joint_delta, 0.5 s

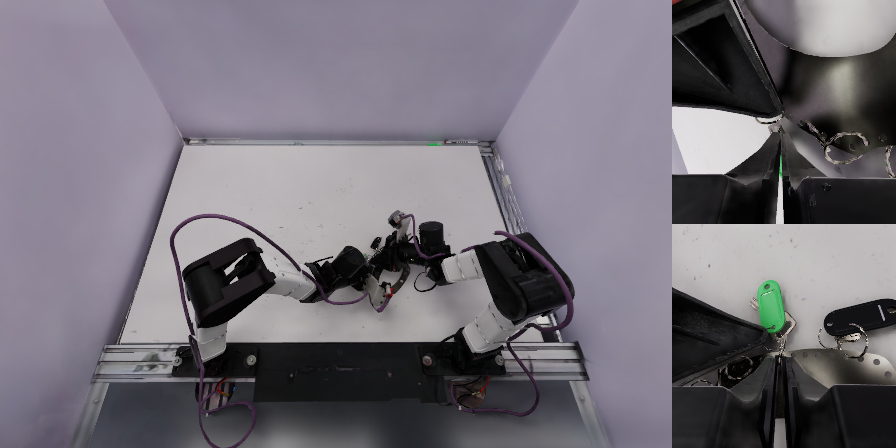R joints 15 96 24 35 -42 4, 273 -108 24, 38 81 -45, 68 -58 -45, 2. L joints -60 110 48 25 -2 66, 263 -75 22, 42 -67 -62, -62 28 -73, 3. Camera -110 11 854, 52 -1 -86, -1 -100 0

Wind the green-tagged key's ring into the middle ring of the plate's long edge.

R503500499501497499498 L517486477543510350497
